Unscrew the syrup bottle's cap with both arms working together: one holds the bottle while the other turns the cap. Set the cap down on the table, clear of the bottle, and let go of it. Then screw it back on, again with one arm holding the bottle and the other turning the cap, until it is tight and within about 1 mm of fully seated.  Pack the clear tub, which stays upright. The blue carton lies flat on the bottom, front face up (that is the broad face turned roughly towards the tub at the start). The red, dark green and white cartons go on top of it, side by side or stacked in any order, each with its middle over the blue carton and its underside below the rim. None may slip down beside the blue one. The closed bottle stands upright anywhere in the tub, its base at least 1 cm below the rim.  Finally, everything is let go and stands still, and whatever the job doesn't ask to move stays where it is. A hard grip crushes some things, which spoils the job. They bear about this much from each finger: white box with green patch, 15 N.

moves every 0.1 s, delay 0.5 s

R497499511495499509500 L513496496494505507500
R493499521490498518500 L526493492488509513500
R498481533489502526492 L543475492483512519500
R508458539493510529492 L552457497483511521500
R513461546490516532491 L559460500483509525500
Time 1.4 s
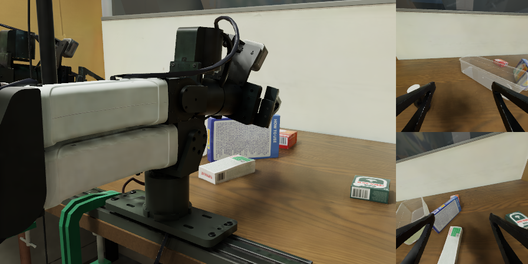C513 R528527429558512580578520441095 L435526500571511569570499428095

R513471550487519533495 L562470500483509527500
R510486556483521532492 L565486497483510530500
R507494561481522530494 L568494495484511531500
R505501566480523525492 L570501492486512531500
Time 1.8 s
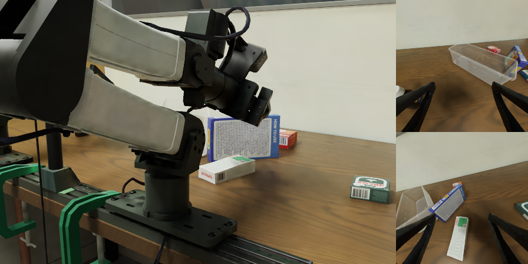C513 R525530437549539578576526440090 L445528496574539555560497420095

R505507569478524521494 L573504491488513530500
R501510546476522516495 L549506488489511529500
R497510523476519513500 L526507486490510527500
R498500510487513507500 L511500491495507515500
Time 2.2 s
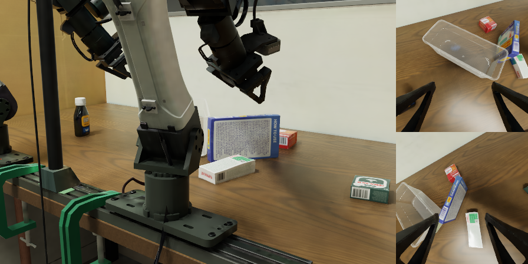C513 R527528452536577552554529421079 L465525493555579529549498413095

R501494513499508501500 L513495498499505503500
R500492511504504499500 L509493500501503498500
R499493508503502499500 L507493500
R499494507 L506495499
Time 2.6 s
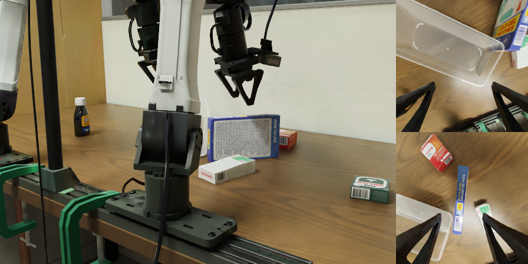C513 R527534467521596517533510406071 L482530489522597508539499408095

R499494507 L506495499
R499496506 L504497499
R500498503 L502499499
hold
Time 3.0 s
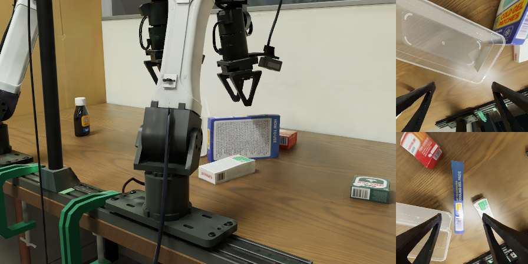C513 R526536468516599502523498403071 L483531487508600502535499406095

hold
hold
hold
hold
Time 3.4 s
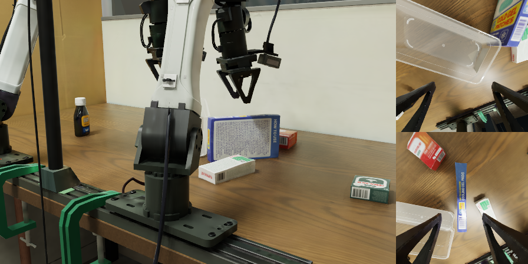C513 R526534470517598504522501402071 L484530487510599503534499406095

hold
hold
R502514496498499501500 L494500511500496500500
R503529492496499501500 L488500522500492501500
R504542491495499501500 L478500538499487501500
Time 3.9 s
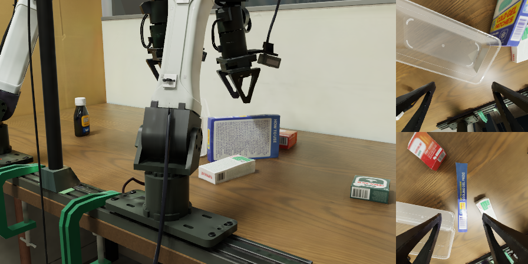C513 R526534470517598504522501402071 L484530487510599503533499406095

R506550490495499502500 L469500552500482500500
R507542494497498501490 L471500548500483500500
R508533495498499500490 L474501535500487500500
R507520496499499500500 L483500517500493500500
R506512496500499500500 L488501508499496501500
R505509494499499500488 L491501503
R504509492498499501488 L492500502
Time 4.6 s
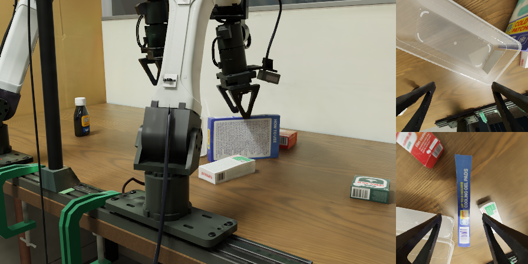C513 R527545471517599504522500402068 L479530498509600503545499411095

R504507491498499501478 L493500503
R504505492498500501483 L493500503
R503505492498500501473 L493500502
R503504492498500501481 L495500501
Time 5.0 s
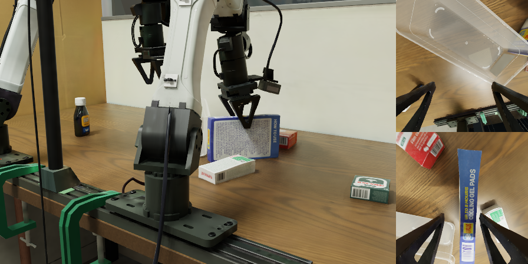C513 R527549472517598506523502403058 L476530504508600504551499414095

R503504492498500501487 L496500499
R503503492498500501487 L498498499
R510491496500498500487 L498498499
R516480500501496499490 L499496500
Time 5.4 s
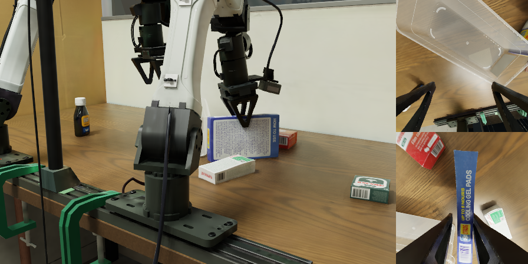C513 R528549472517598506523502403030 L475530505508600504552499415095

R538480502501488499490 L500496500
R556486504500481499490 L500498500
R563499501497476499490
R560507501497473500490
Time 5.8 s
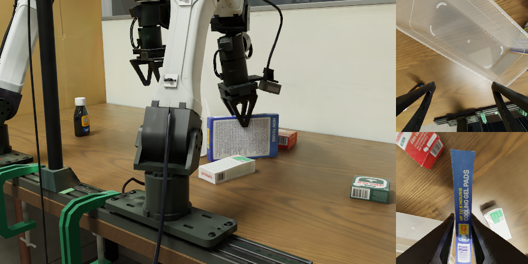C513 R528549472517598505523501403027 L474531505507600503553499415095

R533516500497477502490
R512522498498483504490
R503516502501489502490
R501511504502493501490
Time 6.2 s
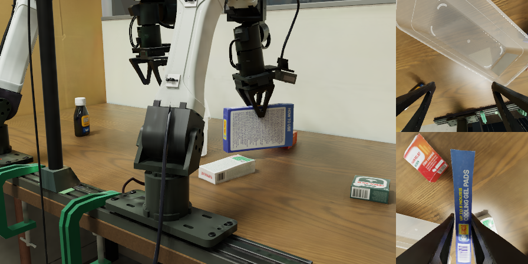C513 R537544473518598507529502404027 L474530505507600504553499415095

R500508500501496502490
R499507497500497502490
R499505497500498502514
R499503498500498502511
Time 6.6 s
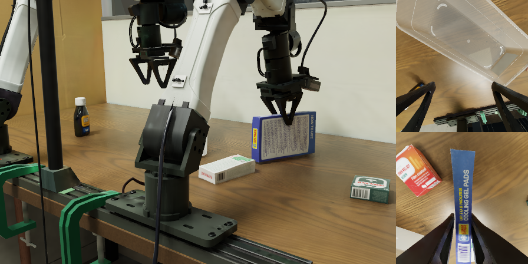C513 R552548472517598505545497411027 L474530505508600504553499415095

R499503497500498502530
R499503497500498502522
R501489500501498501511
R503476504503498500500
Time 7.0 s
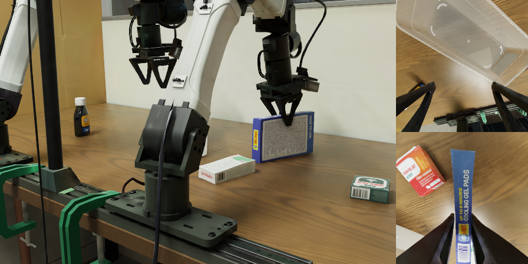C513 R552549474516598509549499413027 L474530505507600504553499415095

R483474488504496494500
R461480470503494489500
R445497454504492478506
R447507457510491468506
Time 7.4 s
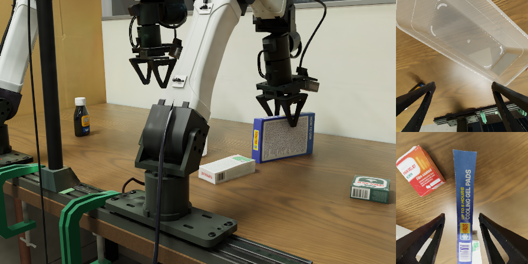C513 R552549474516598508549499413059 L474530505507600504553499415095

R457518458515496462506
R466525457518502461500
R485506470524509463500
R500485481529515465500
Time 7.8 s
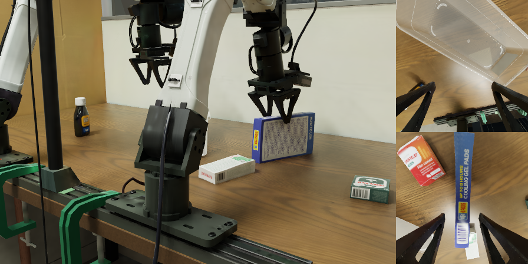C513 R547546470519598509552498414059 L474530505507600504553499415095

R512478486521515475500
R512487480507512485500
R511494481501508492500
R507496487501505496500
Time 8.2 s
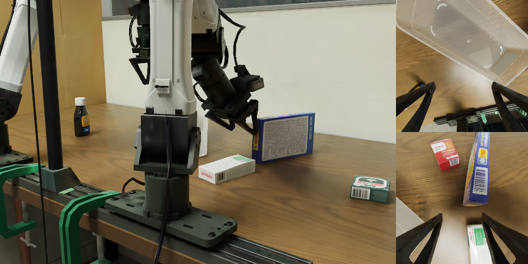C513 R526552463552576538562497421068 L474530505507600504553499415095

R504497489501503497500
R503498490501502498500
R502498493
R501497497
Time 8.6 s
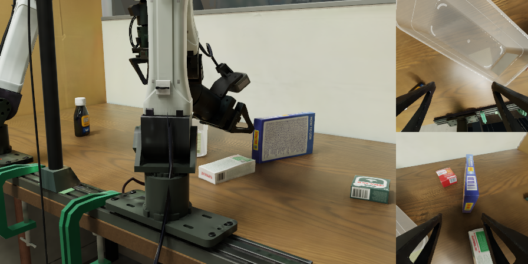C513 R526548462571554546554501416068 L474530505507600504553499415095

R500499498
hold
hold
hold
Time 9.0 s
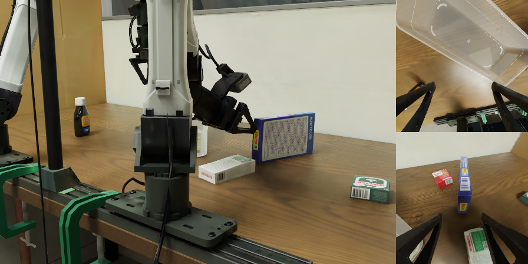C513 R527548460574551544552499414068 L474530505507600504553499415095

hold
R513508504498502500500 L487499499500498500500
R526517507495503500500 L473499497500495500500
R535527512493502500500 L454497496500491500500
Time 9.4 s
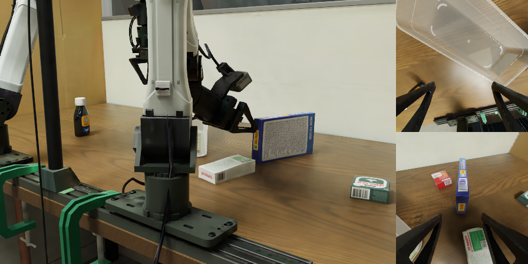C513 R528547459575550544551499414068 L474530505507600504553499415095

R536529520494500501500 L443495496501489499500
R527519526497496501493 L439498495502487498500
R520513526499495501493 L440501495502487498500
R510506521500494501500 L454503496501490499500
R505503517500495502500 L467504497501492499500
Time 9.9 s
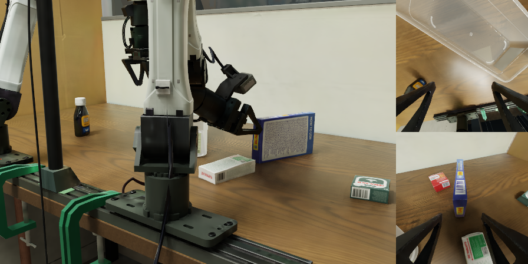C513 R532550459577549541547500412068 L467531503505600503555499417095

R503503512499496502488 L485504500500497500500
R504503511499497501488 L495504501
R504502509499498501478 L501503502
R502501508499498501483 L502504502
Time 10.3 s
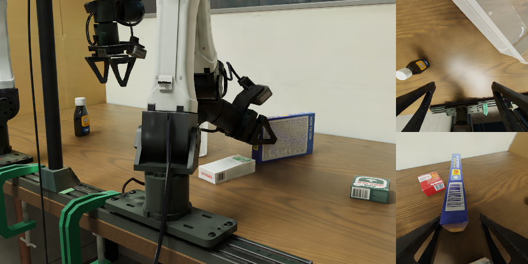C513 R540555464577549540546499411062 L447529501507600505565499424095

R502501507499498501473 L502504502
R502501507499498501480 L502504502
R501501506499498501487 L502504502
R501500506499498501487 L501503502
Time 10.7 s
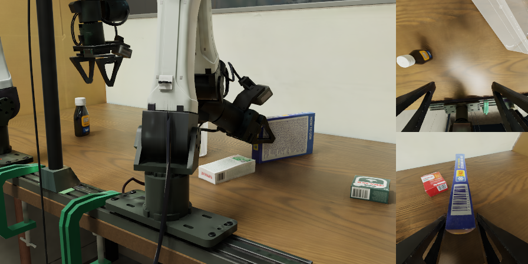C513 R540555466576549542549501413046 L439529500507600506571499429095

R502484508502499500487 L501503501
R503468510504499499490 L501503501
R504439514507499499490 L501502501
R505414520511499498490
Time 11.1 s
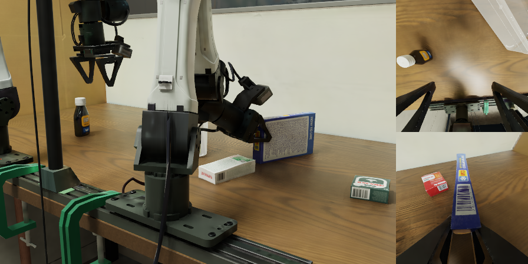C513 R540555466576550543549501413027 L439529500508600506570499429095

R500398529517497503490
R495397532519496509490
R483416538519492520490
R474432544521489529490
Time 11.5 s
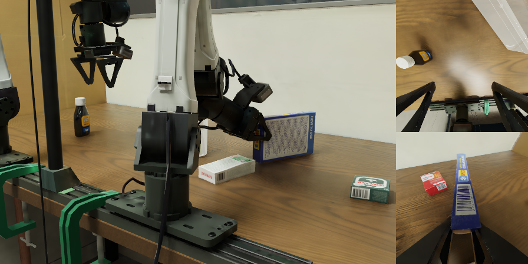C513 R540554465575551542549499413027 L439530501507600506570499429095

R463447549522486537490
R456454552523484542490
R450465554521482546490
R448478553517481549490
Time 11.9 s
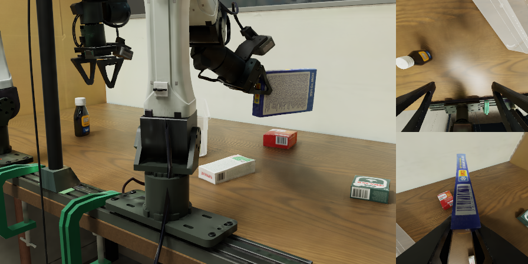C513 R540529469574550546550506413027 L439530501507600505570499428095

R445491549512480552490
R442496545510480554490
R439503540507480555490
R437507536505479556490
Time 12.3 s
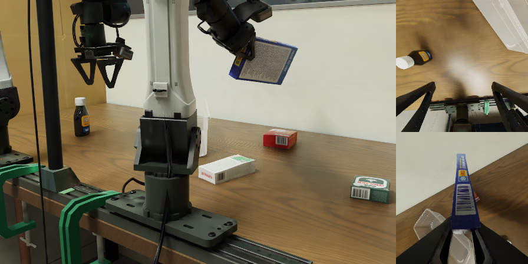C513 R529508482547560565552541425027 L439530501507600505570499428095

R441518530503480552490
R445528522501481548490
R459524512503483534490
R470523504504484523490
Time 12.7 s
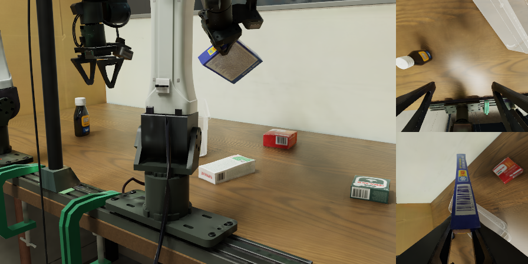C513 R514507496505565576535570438027 L439530501507600505570499428095

R482513500503488513490
R489506499501491508490
R493504499499494506490
R496504500499495504490
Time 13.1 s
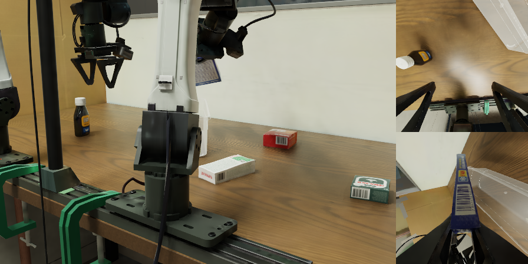C513 R499513507466552578508585448027 L439530501507600505570499428095

R497505500499496504490
R498505500500496503490
R499503501500497503490
R500501501
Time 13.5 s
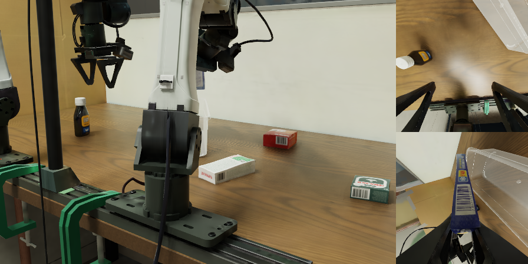C513 R494517507454544577502587451027 L439530501507600505570499428095

R501499501
R502497501
R502498501
R502498501
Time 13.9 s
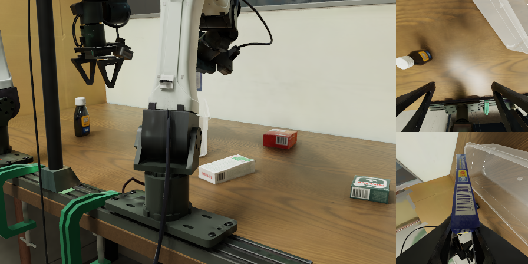C513 R493518507451544576501587450027 L439530501507600505570499428095

R501498501
hold
hold
hold
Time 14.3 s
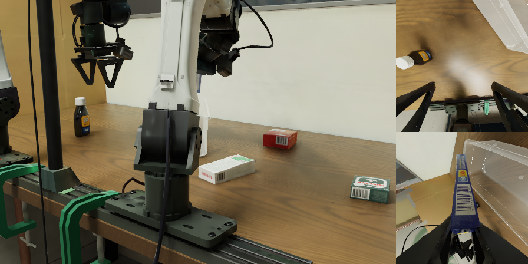C513 R492518507449543575500587450027 L439530501507600505570499428095

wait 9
R502509507497500499490
R503519512494499498490
R503539516487499498490
R503555516482499498490
R501556511481499497490
R500550505483500497490
R498528501491499497490
R496511501497498497490
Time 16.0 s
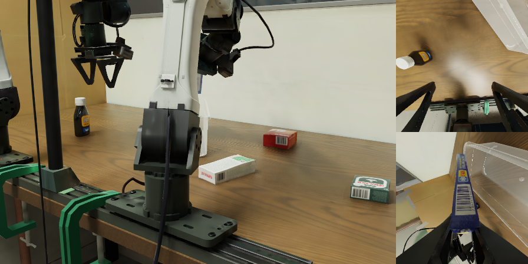C513 R493521510449545573499585447027 L439530501507600505570499428095

R495503500500498497490
R494502499500498497490
R493504498499498498490
R493504498499498498490
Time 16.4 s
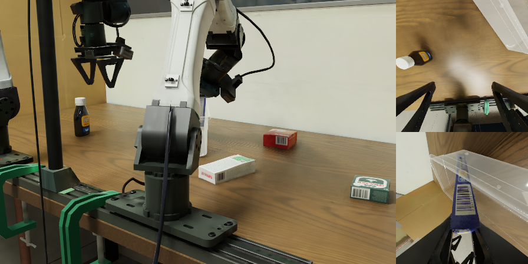C513 R496538513449560562497571430027 L439530501507600505570499428095

R494503498
R496502498
R498502499
hold
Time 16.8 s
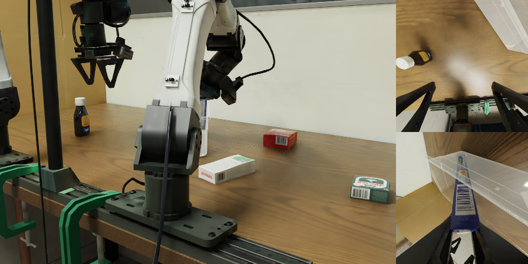C513 R496539514450561562498570429027 L439530501507600505570499428095

hold
R499501499500499500514
R499502499500499500505
R495500500498505496500
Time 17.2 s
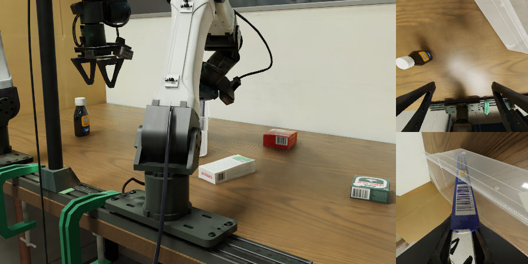C513 R495540513450562561500570429027 L439530501507600505570499428095

R491499500496510491500
R496503500495517485506
R506503498495522480506
R518504495495526476511
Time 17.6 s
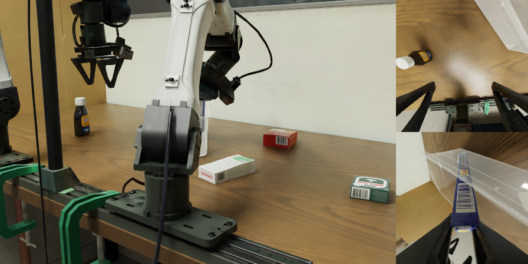C513 R495540513450562560501570429033 L439530501507600505570499428095

R524506494495527475508
R525510492495527474514
R526512490495527474511
R526515489496527473517
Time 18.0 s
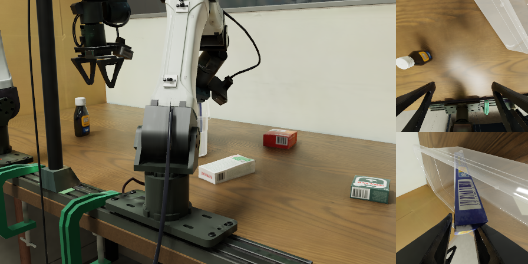C513 R490542514459569560504567426036 L439530501507600505570499428095

R526519488496526473513
R527528485494526473518
R527538483493525473512
R530531474494522478521
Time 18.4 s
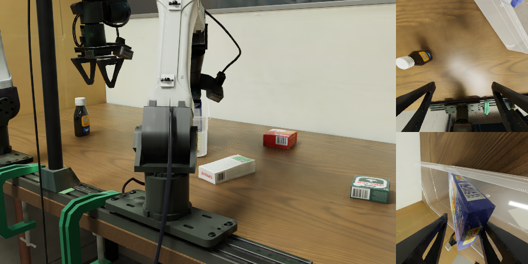C513 R491546514485578561505562422050 L439530501507600505570499428095

R531514466496518482516
R528485469501514488508
R520461476506510492500
R513427489511507496500
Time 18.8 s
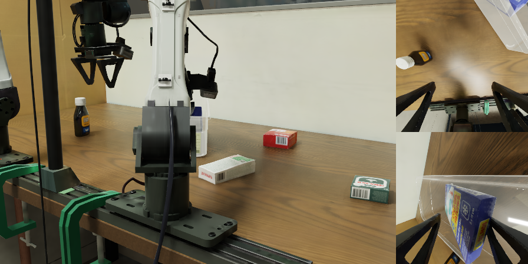C513 R494550512520580557506557418076 L439530501507600505570499428095

R509408498512506497500
R507416500509505498500
R507426500507505498500
R507456492502505498500
